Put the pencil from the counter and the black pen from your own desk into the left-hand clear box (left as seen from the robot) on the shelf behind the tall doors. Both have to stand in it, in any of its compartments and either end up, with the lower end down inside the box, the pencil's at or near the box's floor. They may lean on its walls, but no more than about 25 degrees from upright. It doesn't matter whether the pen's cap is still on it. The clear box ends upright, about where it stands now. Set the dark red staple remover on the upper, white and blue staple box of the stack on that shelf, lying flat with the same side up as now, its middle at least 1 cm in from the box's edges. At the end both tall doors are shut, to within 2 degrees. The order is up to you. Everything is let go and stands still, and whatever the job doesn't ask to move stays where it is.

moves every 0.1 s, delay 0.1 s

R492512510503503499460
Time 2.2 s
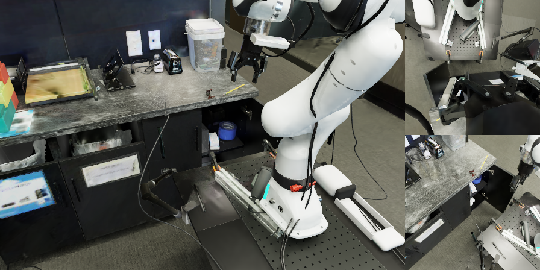C535 R538621502483596479410476463089e581527403

R485524521507505498460
R474543535510509498460
R466557543512511498465
R461567548512512498475
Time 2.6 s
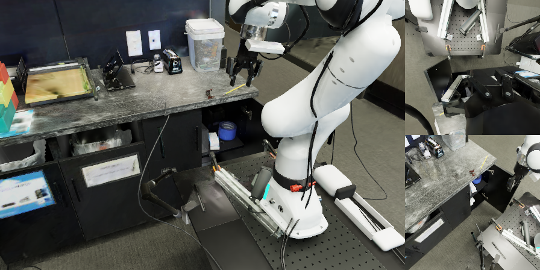C535 R534628509483598489408480466061e579526407

R459572550511512499485
R459573551510511499495
R459573553509511499500
R458573555509511499500
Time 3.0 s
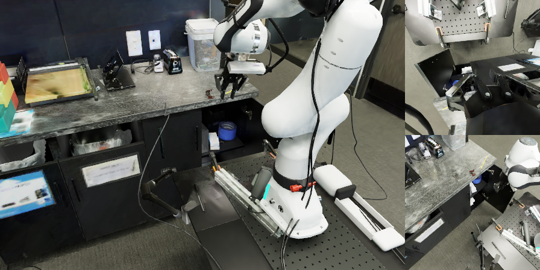C535 R523650525485599506404487474040e569524428

R456572557509511499500
R455571560510511498500
R454571562511511497500
R453572563513511497500
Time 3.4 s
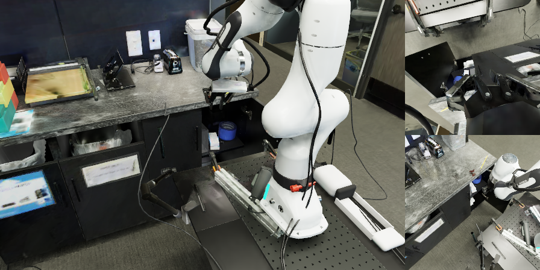C535 R513668537488598516402491483040e558528449

R454572565514512496500
R457571566516512495500
R458570568518512494500
R464564563518512495500
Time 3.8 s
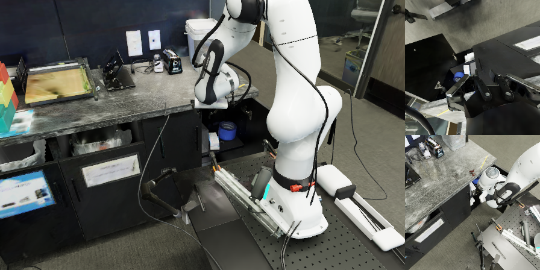C535 R502687552494595529400495495040e539543466

R470559558518511495500
R481551549515508497500
R490543543511505498500
R495538538507503499500
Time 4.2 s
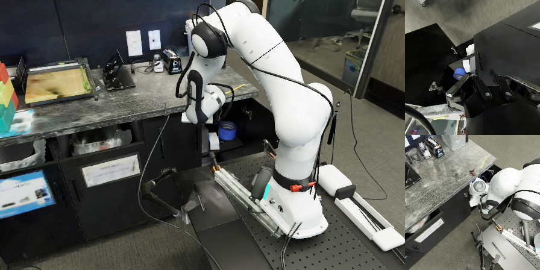C535 R494705564502591542400500505040e516563470

R499534536505502500500
R499529532504502501500
R498527529503501501500
R497520521
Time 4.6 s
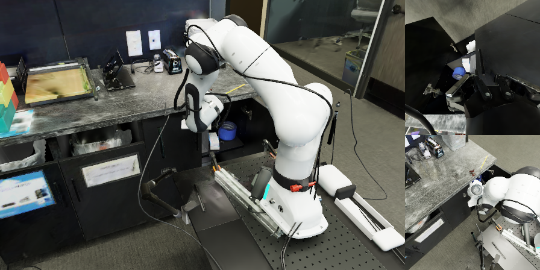C535 R495715572504589546400502506040e511575473

R495512514
R494506509501501503500
R494502506501501503500
R494500505500501503500
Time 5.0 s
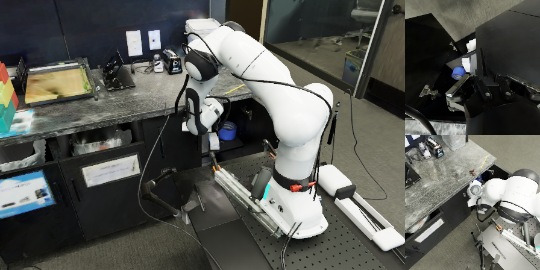C535 R495719575505588547400502506040e511580476

R495500505
R497501504
R499501503
hold
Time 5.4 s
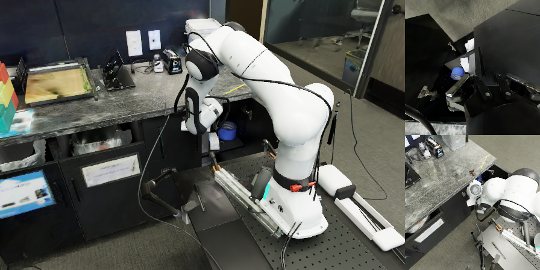C535 R494719576503588547400500507040e511580476

hold
hold
hold
hold
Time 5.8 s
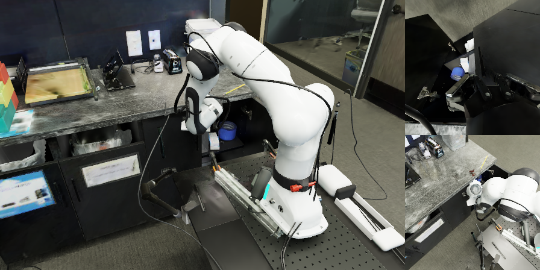C535 R494719576503589546400499507040e512581477

R499499500501500499460
R499499499501500499460
R499499499500500499463
R499499499500500499473
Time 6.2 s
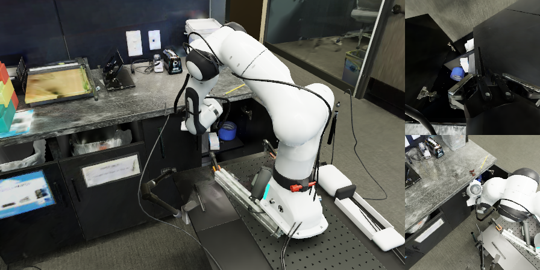C535 R493719576503589546400500507022e512581477

R500499499500500499484
R498499499501500500489
R498499499501500500488
R498499499501500500488
R498499499
R498499499
R498499499
R498499499
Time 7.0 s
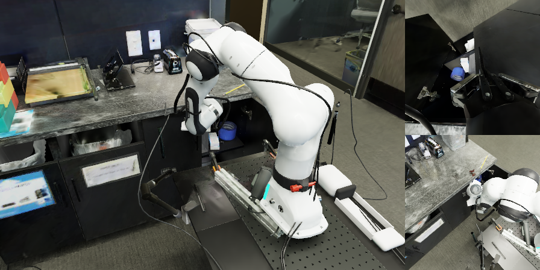C535 R494719576503588547400500507012e512581477

R498499499
R498499499
R498499499
R498499499
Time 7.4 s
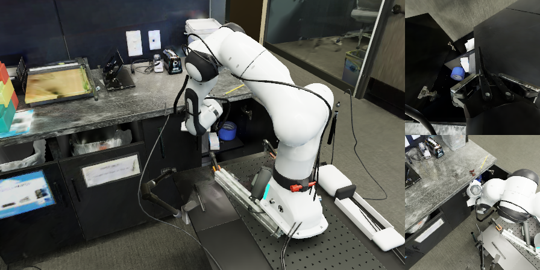C535 R494719576503588547400500507013e511581476

R498499499
R501499482497501500490
R505499465495502500490
R506499444492503501490
R507499427490504501490
R503499415488504501490
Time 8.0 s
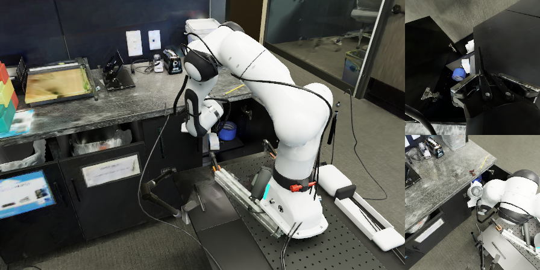C535 R495719571504589546400500509013e510579474

R498499408487504501490
R491499406486504501490
R484499406486504502490
R476499409486504502490
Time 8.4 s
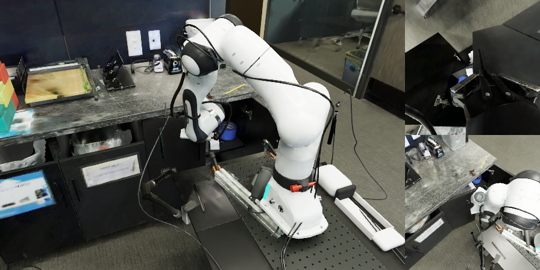C535 R496719552506592539401500514012e508572466

R470499411486504502490
R464499417486503502490
R459499423487503502490
R461499438488502502490
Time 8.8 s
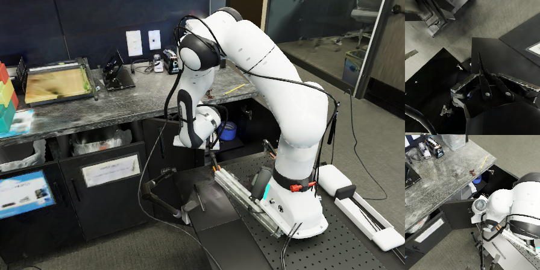C535 R490719530506595530402500519012e507565458

R465499452490502502490
R474499471493501502490
R483499485495500502490
R490499495497500501490
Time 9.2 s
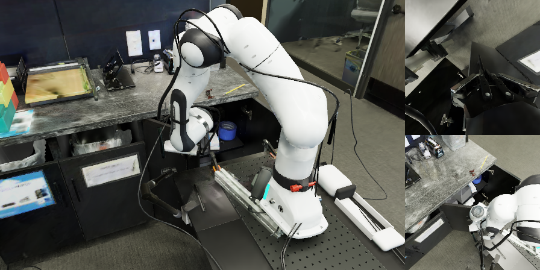C535 R482719516505597523402500521012e507561453

R493499499
R493499499
R493499499
R493499499
R493499499
R493499499
R493499499
R493499499
R493499499
R493499499
R493498499498500501514
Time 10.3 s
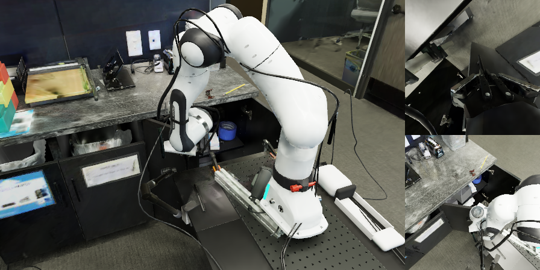C535 R482719516505597523402500521012e507561453

R493498499498500501509
R493498499498500501508
R497498499
R499498500
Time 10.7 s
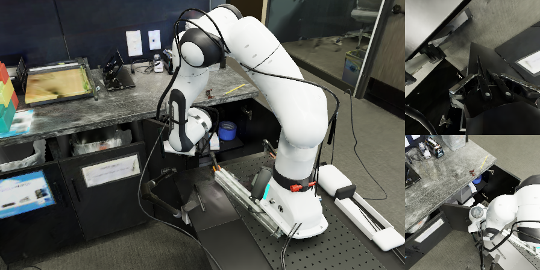C535 R481719515504597522402500520021e507561453

R499498501
R499482499
R499465496
R501456490493502502500
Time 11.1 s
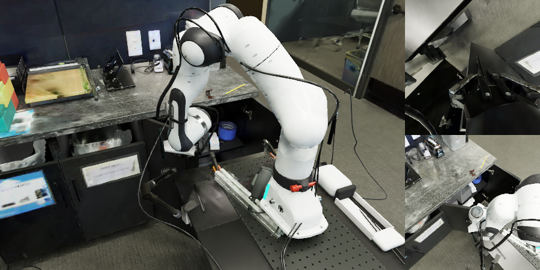C535 R480719515504598521402500521021e508560454

R504451484487504503500
R512446472477508507500
R521444462468512511500
R532446454468510513500
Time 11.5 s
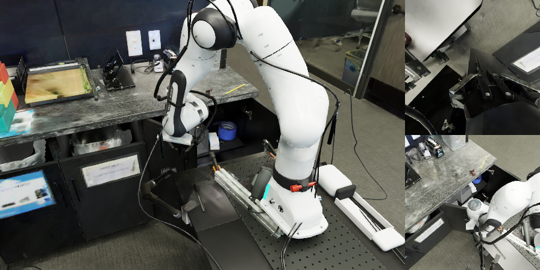C535 R478706510499600502405499530021e521549457

R539450450472507515500
R542465440487496512500
R542480430499488510500
R538493415510476505500
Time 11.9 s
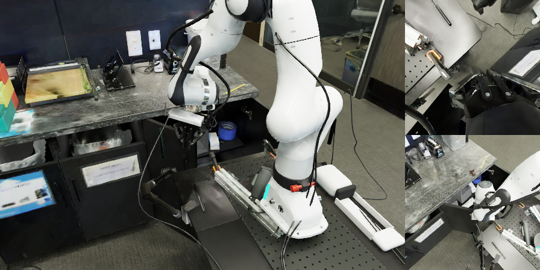C535 R484694501484597482407490534021e539538460

R535499407518468501500
R532499408517466498500
R528496414514466497500
R524495433509470496500
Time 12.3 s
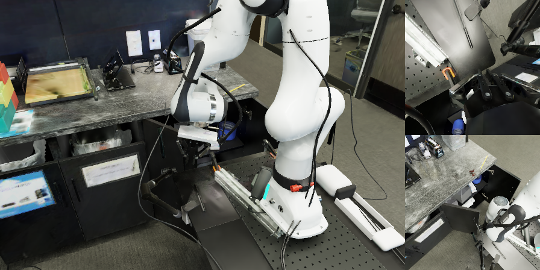C535 R488694475483598489401484504021e542533451

R520496450507474496500
R517505471506480496500
R514513485506484497500
R513524494505490497500
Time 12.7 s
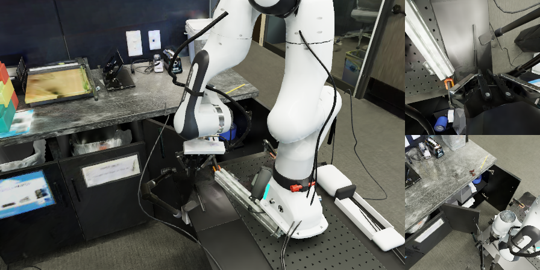C535 R490693458488599491404486476021e541531444

R512533498504495497500
R511539498502497497500
R508541497501498497500
R506533498
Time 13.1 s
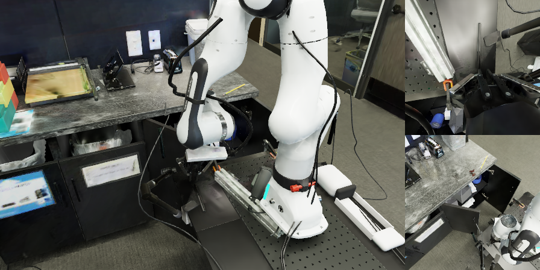C535 R491698458489599494405488473021e537534447

R505524500
R506516501
R506510501
R507508501
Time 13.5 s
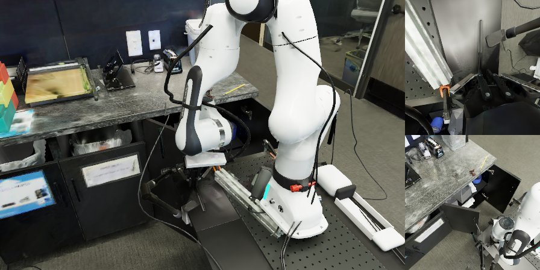C535 R490703457490599493404488473021e532538452

R508507501
R508507500
R508507499
R508506499
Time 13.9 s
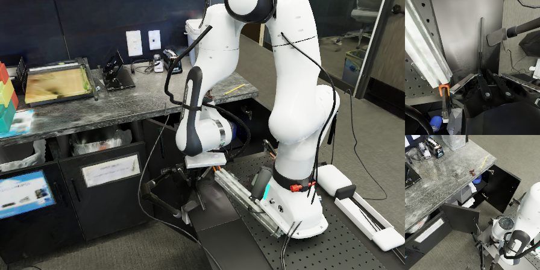C535 R490704458490599494405489471021e531538452

R508506499
R508506499
R508506498
R508506498
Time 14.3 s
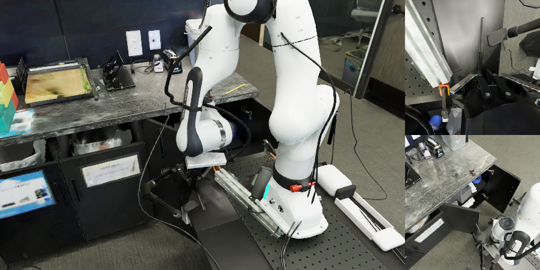C535 R490704458490599494405489471021e531538452

R508506498
R507506498
R507506498
R507506498
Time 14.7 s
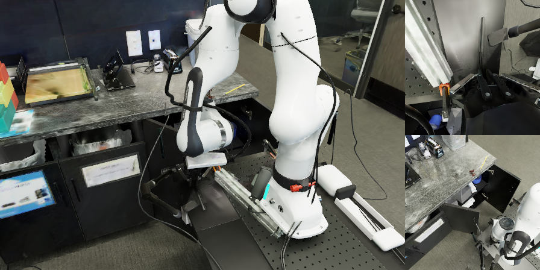C535 R491704458490599494405489470021e531538452

R507506498
R504498498
R500491498
R505491500499504499500
R510491503499506499500
R510491502498506499500
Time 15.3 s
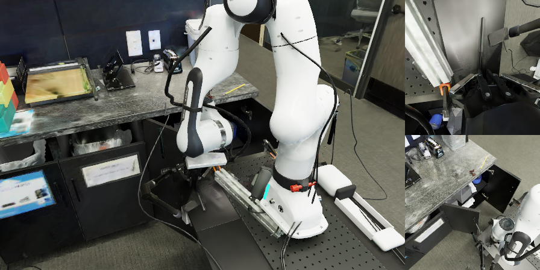C535 R491704458491599495405490471021e531538451

R509491502499505500500
R506491500499503500500
R503490498
R501490497
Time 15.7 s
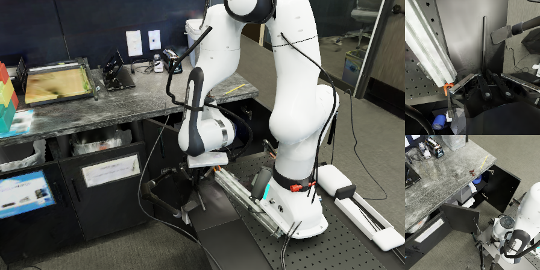C535 R493704459491599495404490474021e531538452

R501490497
R501490497
R502492498
R501494499
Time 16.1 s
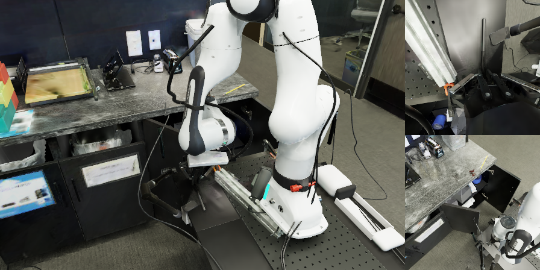C535 R493703459491599495404490474021e533537451

R501497500
hold
hold
R499503500
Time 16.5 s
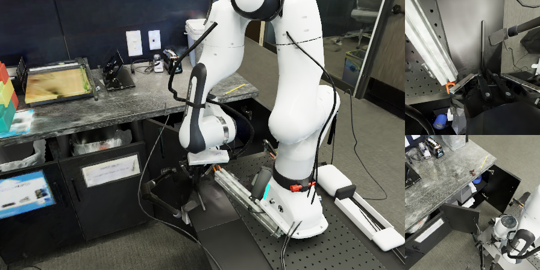C535 R493701459491599495404490475021e534536450

R499503500
R499503500
R499503500
R499503500
R499503500
R499503500
R498510499
R496516499500498500500
R496515500
R495512502
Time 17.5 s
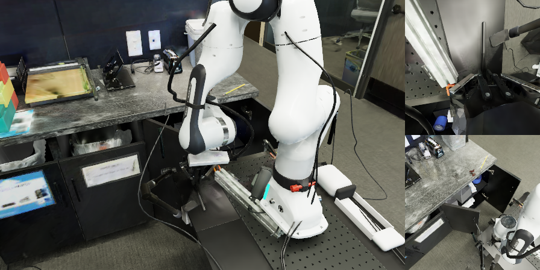C535 R494702458491599493404490475021e533537451

R496508503
R496504504501498501500
R496502505502497501500
R497501506502497501500
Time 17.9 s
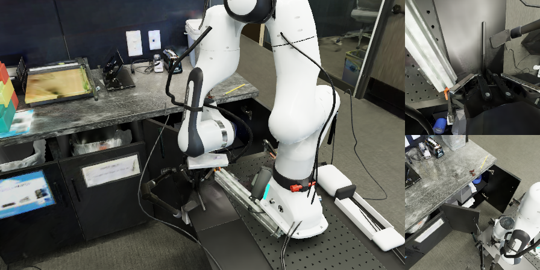C535 R493705457492599493404490475021e531539453

R498501505
R499501503
R500501502
hold
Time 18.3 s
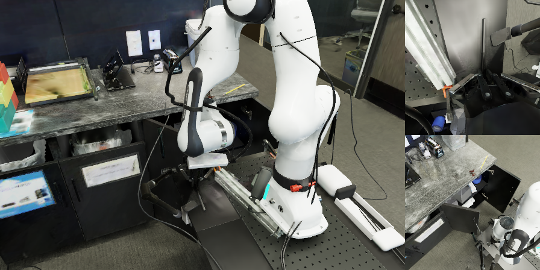C535 R493705458491599494404490474021e531539453

hold
hold
hold
hold
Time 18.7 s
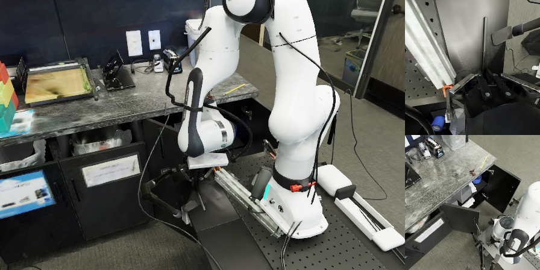C535 R493705459491599494404490473021e531539454

hold
hold
hold
hold
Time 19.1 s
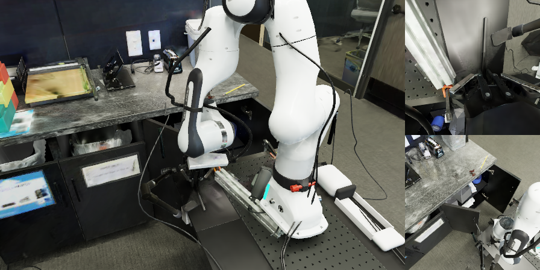C535 R493705458491599494404490472021e530539453

R500502500500501500480
R500503500500501500480
R500504500500501500483
R501503500499501500492
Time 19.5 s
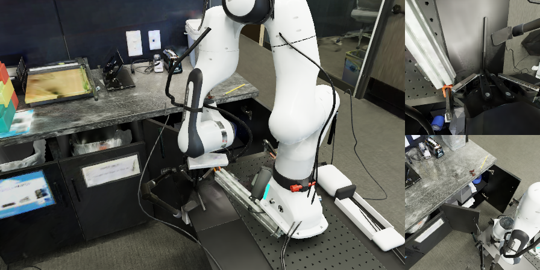C535 R493705459491599494404490472009e530539453

R501503500499501500492
R501503499499501500492
R501503499
R501503499
R501503499
R501503499
R501503499
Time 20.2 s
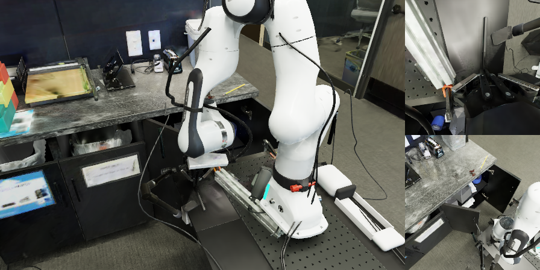C535 R493705459491599494404490473009e530539454

R501503499
R501503499
R501503499
R501503499
R502488500
R504473501
R505467502498497497492
R507463503497494494492
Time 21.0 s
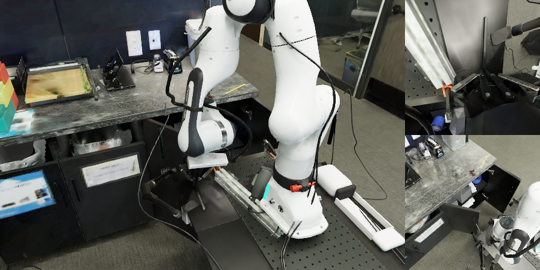C535 R493704459491599494404490473009e532538452

R508459508495486490492
R507456509493481488492
R507453526492478492492
R507452543491478498492
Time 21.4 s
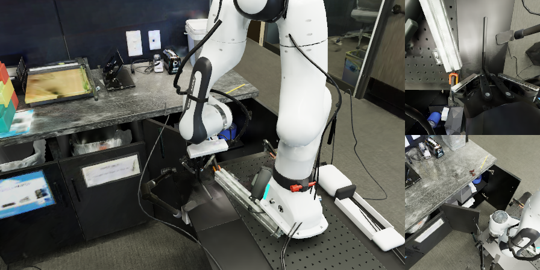C535 R495697463503599489409498460009e538532443

R508455561492481507492
R509459571493483514492
R509465574495488520492
R507469572496492524492
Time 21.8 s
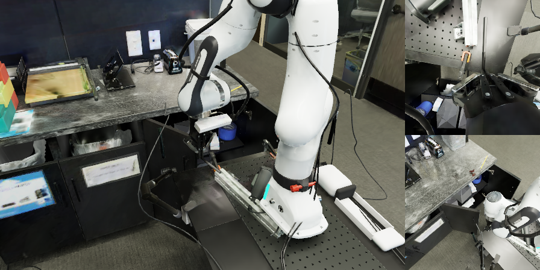C535 R498687483501599484418492444009e547529444

R504473570499496527492
R501475569500499529492
R500479572503502531492
R499484577506505532492
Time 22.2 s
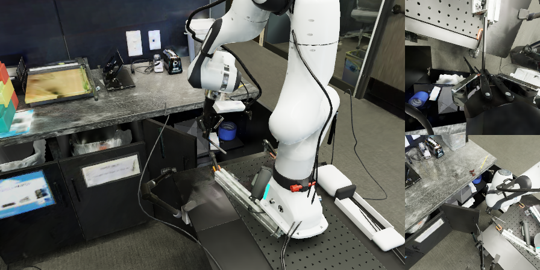C535 R504681507477596485423473443009e552529450

R499493578511507531492
R498500578515508529492
R492510566520507524492
R485516557523506519492
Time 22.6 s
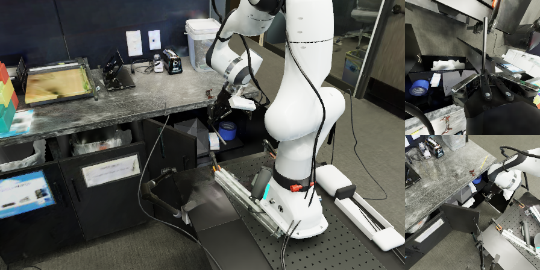C535 R509679530450587500427458446009e553533458

R475520546526503515492
R468521540527501512492
R461521542530499512492
R458522546532498513492
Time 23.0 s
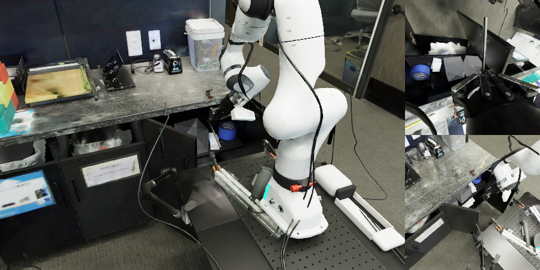C535 R507687542440577522429462440009e550540469

R456521552534498514492
R457521557535499515492
R461518555532499515492
R466514552529500513492
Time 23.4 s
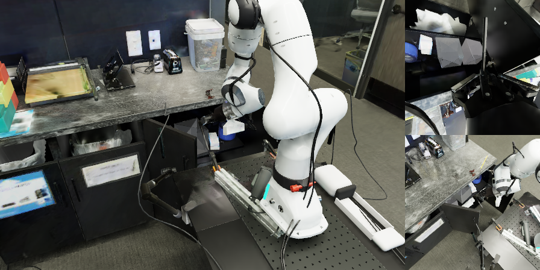C535 R496695553430559541435472429009e544550480

R473507544523500511492e477540521
R477500537519501509492e476532511
R481493527513501505492
R482488519510500503492
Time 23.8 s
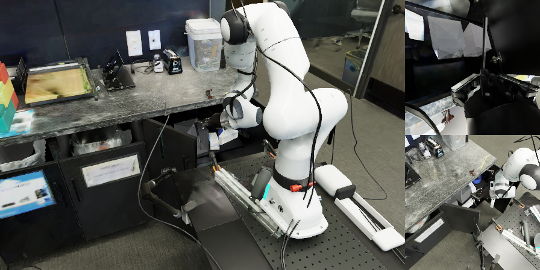C535 R492702562425543550438479424009e540563488

R484484514508500502492
R486481513507501502492
R489481512506501502492
R489482510506502502492
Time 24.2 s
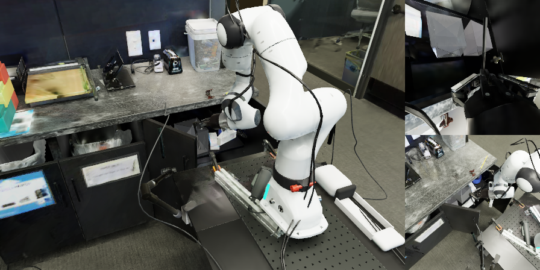C535 R490703564424542550439481423009e538565488

R491485507505501502492
R493489503503501502492
R497492501
R501494501
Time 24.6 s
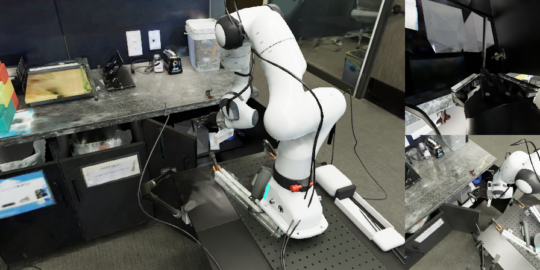C535 R488700566424538553438483423009e536565488

R502496500
R502497499
R502499498
R501500497
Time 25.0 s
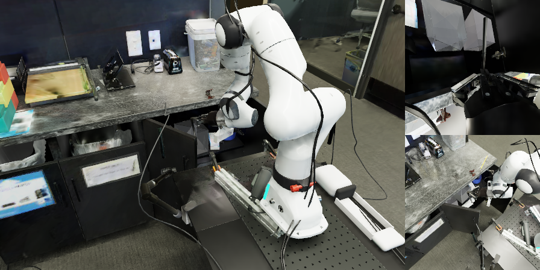C535 R488699567424537553438484423009e537565488

R501500497
R501500498
hold
hold
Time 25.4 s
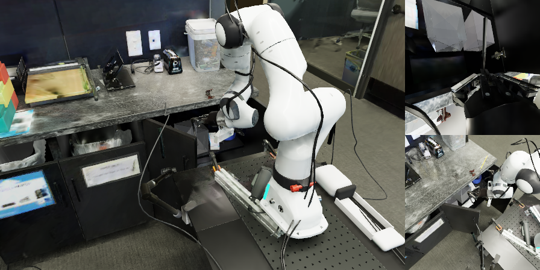C535 R488699566424538553438484423009e537564487

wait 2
R492499503501500506492
R485499506501500512492
R483503505500501516492
R484511504499501519492e493535516
